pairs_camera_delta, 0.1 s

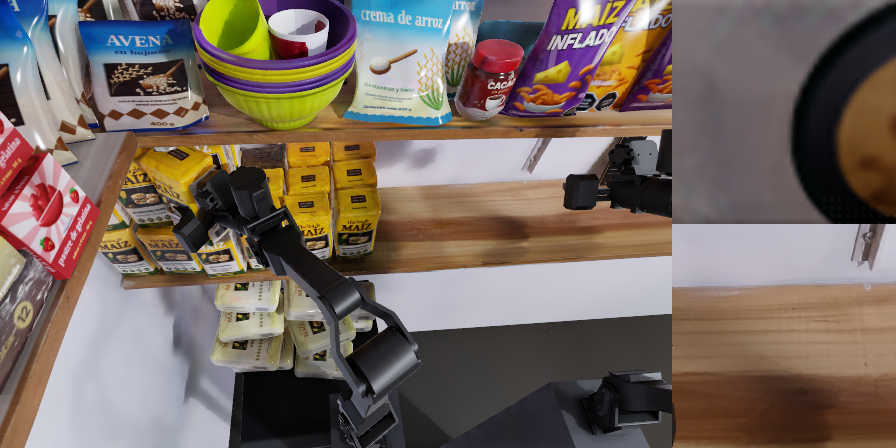R 494 -74 701, -5 -22 97, 100 -4 5, 86. L -275 -51 694, -86 -31 41, 50 -67 54, 70. Camera 794, 0 -62 -79

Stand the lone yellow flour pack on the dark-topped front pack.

R: position x=+0 y=+0 z=+0 rotation rx=+0.0 ry=+0.0 rz=-0.1 grip=+1 | L: position x=+0 y=+2 z=+3 rotation rx=-0.6 ry=+0.6 rz=-0.3 grip=-39
